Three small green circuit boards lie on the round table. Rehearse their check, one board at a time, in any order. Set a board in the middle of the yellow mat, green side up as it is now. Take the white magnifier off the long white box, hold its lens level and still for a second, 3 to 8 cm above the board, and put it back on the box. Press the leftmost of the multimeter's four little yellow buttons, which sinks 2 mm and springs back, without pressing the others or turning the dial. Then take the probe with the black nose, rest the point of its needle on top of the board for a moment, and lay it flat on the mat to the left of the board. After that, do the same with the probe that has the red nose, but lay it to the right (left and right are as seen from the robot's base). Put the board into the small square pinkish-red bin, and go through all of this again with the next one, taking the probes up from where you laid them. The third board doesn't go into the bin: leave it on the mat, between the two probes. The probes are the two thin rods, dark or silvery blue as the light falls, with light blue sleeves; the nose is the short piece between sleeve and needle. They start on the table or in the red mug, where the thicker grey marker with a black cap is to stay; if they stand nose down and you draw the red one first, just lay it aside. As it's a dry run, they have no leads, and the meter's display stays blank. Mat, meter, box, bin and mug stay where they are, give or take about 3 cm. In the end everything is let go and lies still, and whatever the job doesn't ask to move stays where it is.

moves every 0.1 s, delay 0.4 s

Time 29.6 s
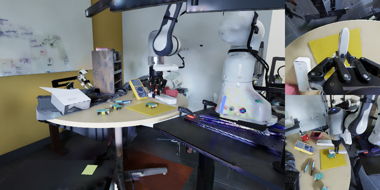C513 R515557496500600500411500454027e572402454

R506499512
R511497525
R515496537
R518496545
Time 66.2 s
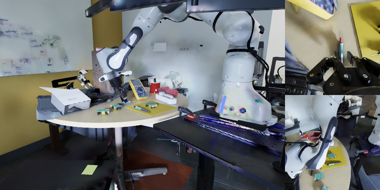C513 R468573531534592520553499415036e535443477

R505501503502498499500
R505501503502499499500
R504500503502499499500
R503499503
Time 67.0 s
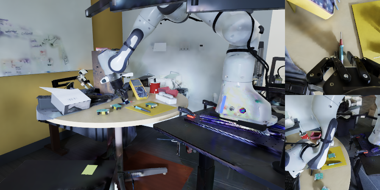C513 R469575532534592520554499416036e535444477

R500498499501501500478
R501498499500501500487
R501498499500501500490
R498485496500503502490
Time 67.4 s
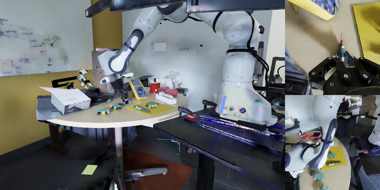C513 R469575533534591522555499416018e535444477

R494472493499505504490
R500462485497509510490
R507458476494513515490
R520462469492516518490
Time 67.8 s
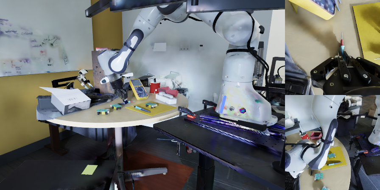C513 R469575533534591522555500416011e535443477

R531467466491517519490
R539473464491518519490
R541477461491518519490
R542481460492517520490
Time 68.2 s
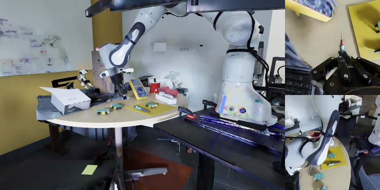C513 R467567531529594520550503413011e538437476

R540483461493516519490
R530487469495512514490
R526489473495511512490
R519492477496510511490
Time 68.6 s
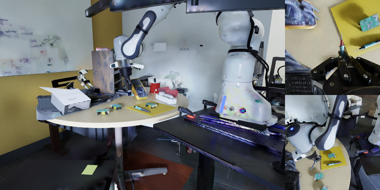C513 R477559523510599508532505405011e552421474

R515494480496509511490
R513494484496507510490
R507494490497503507490
R503497495498502506490
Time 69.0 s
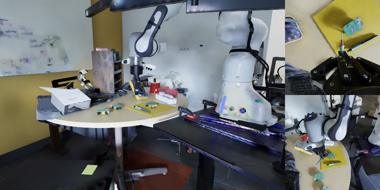C513 R487557514496600503518503402011e562412470

R499499498499501505490
R497502498499501505490
R496503498498500505490
R496504498498500505490
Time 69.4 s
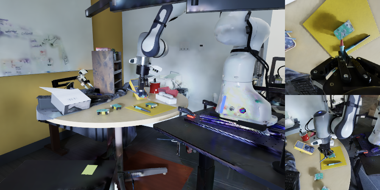C513 R493557509488599500509501400011e567409469

R495505499498500505490
R494504500498500505490
R491503501498499504490
R490501502498499503490
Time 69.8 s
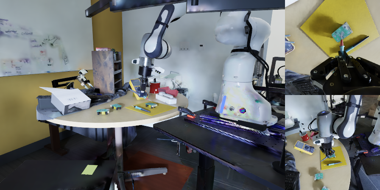C513 R495558508485599500506501400011e568409469

R488501502499498503490
R488500502499498503490
R488500502499498503490
R490501503499498502490
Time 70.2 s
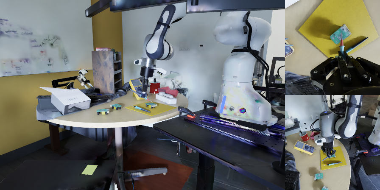C513 R496559507483599500504501400011e569409470

R492501504
R494501504
R496501502
R498501501
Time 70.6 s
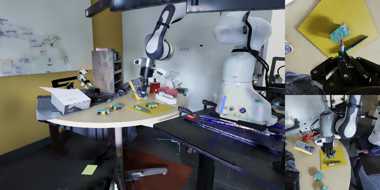C513 R495559507482598500505501400011e569409470

hold
hold
hold
R501499499
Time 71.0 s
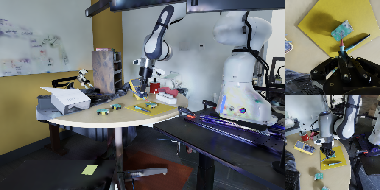C513 R493560508481598499506500400011e569410472

R501499499
R501499499
R501499499
R501499499
R501499499
R501499499
R501499499
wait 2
R501498500
R501498501
R501501501
R501505501
R501508500
R501510500
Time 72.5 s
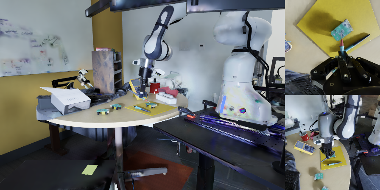C513 R493560508481598499506500400011e569410472

R501510500
R501509501
R500508501
R500507501
R499507501
R499507501
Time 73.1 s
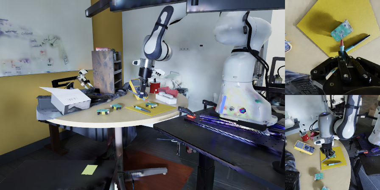C513 R493560507482598499506500400011e568410472

R499506501
R498505502
R498504502
R498504502
R499503502
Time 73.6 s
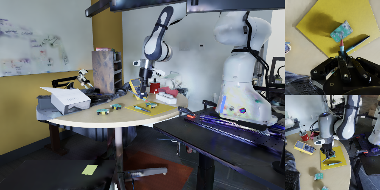C513 R494561507482598498506500400011e568410472

R500502501
hold
hold
hold
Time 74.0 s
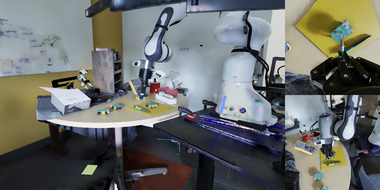C513 R493562507481598499506500400012e567411473

R505490503499504497490
R509479504498508494490
R519478507496514490490
R527477508495518487490
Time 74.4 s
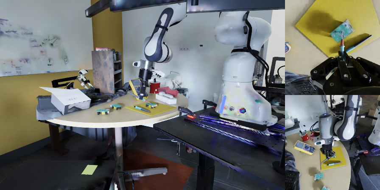C513 R493562507481598499506500400011e567411473

R531480508494521485490
R533484506494522484490
R532489505493522484490
R532493505493522484490
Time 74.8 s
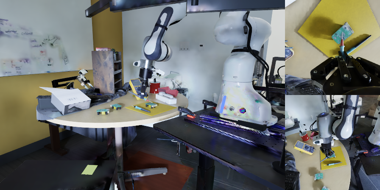C513 R496561510486599498497498400011e568411472

R531496505493522483490
R530499506493522483490
R528504505493523484490
R526508505493523484490
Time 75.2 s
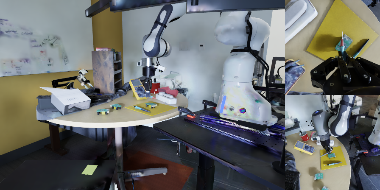C513 R506560514500600493475494403011e568409470

R523513504493522484490
R519515503493521484490
R511511501494515488490
R504511499495512490490
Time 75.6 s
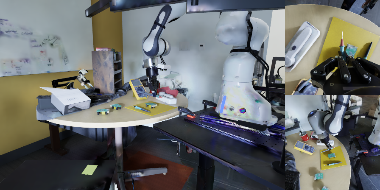C513 R517561517513598486452494413011e567411472

R500509497495510492490
R498507495496509493490
R497506494496508494490
R496501493496506496490
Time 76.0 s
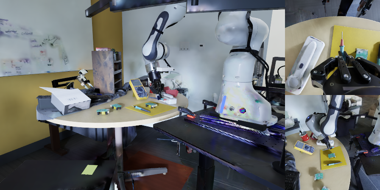C513 R524567520522595478435497424011e564416477

R495500493497503497490
R495499493497502498490
R495499492497501499490
R495497492497501499490
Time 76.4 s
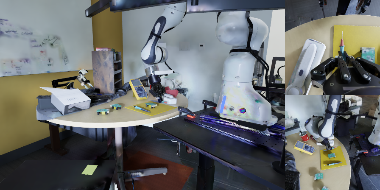C513 R525572521526593474429500430011e561420481

R495498492497501499490
R495499492
R495498492
R495498492
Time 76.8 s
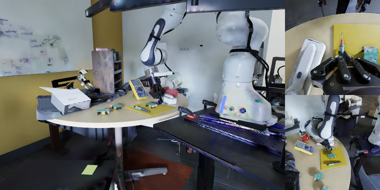C513 R525574521527592473428501431011e560422482

R494497492
R494497492
R494497492
R494497492
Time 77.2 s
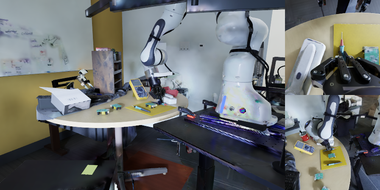C513 R526574521527592473428501431011e560422482

R495497492
R495498493
R495498493
R497498495
R498497497
R500497499
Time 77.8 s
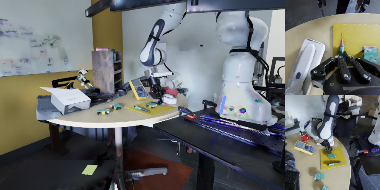C513 R525574520528592472428501431011e559422482

R501497501
R502498502
R502498502
R502498502
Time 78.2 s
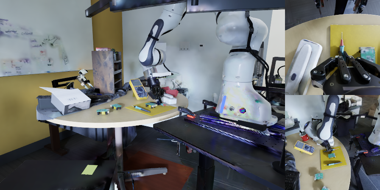C513 R524574519528591470427500431012e559423482

R502498502
R501498501
R500498500
R500498500
R500498499
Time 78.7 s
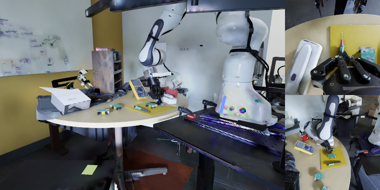C513 R524574519528591470427500432012e559423482

R500498500
hold
hold
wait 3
R501500499500500500526
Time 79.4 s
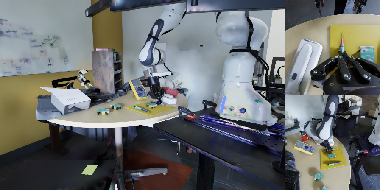C513 R524574519527591470427500432011e559422482

R500500500500500500526
R500500500500500500525
R500500500500500500515
R500486500500500500506
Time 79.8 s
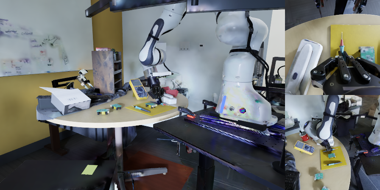C513 R524574519527591470427500432012e559422482

R500473500
R495463497
R490459494
R481468487504500504528
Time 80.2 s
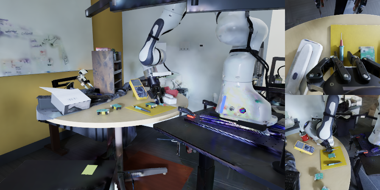C513 R524573519527591470427500432037e560422482

R475478482507501506528
R473490479511501510525
R472498480516502514516
R474502481518502516506
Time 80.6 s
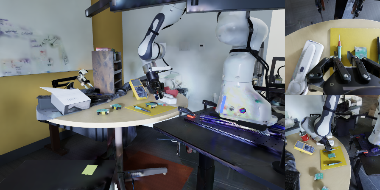C513 R522564519528591471428500431038e562418478

R479503483517503515500
R484501486515503513500
R489503490511503510500
R492505495509503507500
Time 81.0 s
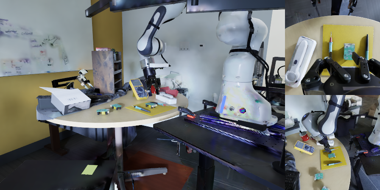C513 R514560515518596480430499429065e564412472

R494507498507503505500
R494509500506503504500
R494510501506502504500
R494511502506502504500
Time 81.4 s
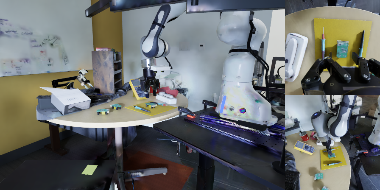C513 R509561511507599491430499429064e565409467

R495511502505502503500
R495509502504502502500
R495508503503502501500
R495506504503502501500
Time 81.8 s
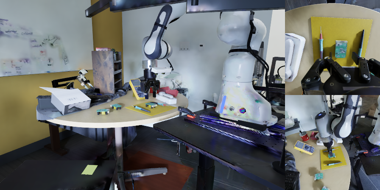C513 R508563509502600496429498429064e565409466

R495506504503502501500
R495506504503502501500
R496506503
R497505502
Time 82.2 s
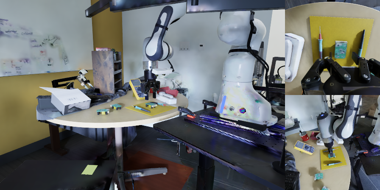C513 R508564509501600497429499429064e564409466

R499503502
R499501502
R499499502
R499498501
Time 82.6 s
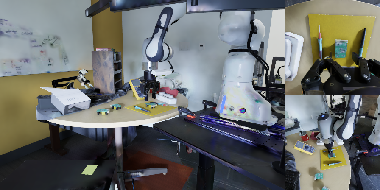C513 R507565510500600500428500430064e563409467

R499498501
hold
hold
hold
hold
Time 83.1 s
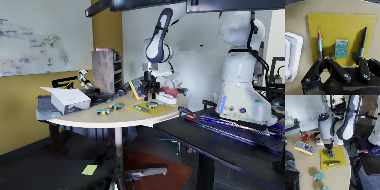C513 R507566510500600500428500431064e563410467

hold
R502508497
R504516495499498500500
R504523494
R504527495
R503521497
R502514499
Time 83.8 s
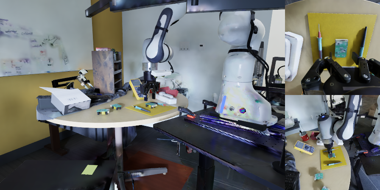C513 R507566510500600500428500430064e562410467

R500507500
R499503501
R498502502
R499502501
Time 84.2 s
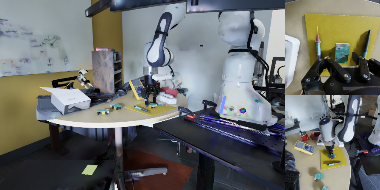C513 R508572508500600499429499430064e560413470

R500502501
hold
R500501500500500500460
R500500500500500500460
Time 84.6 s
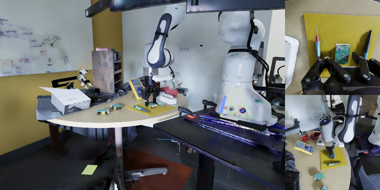C513 R508572508500600499429499429064e559414470

R500500500500500500460
R500500500500500500460
R500500500500500500460
R500500500500500500460
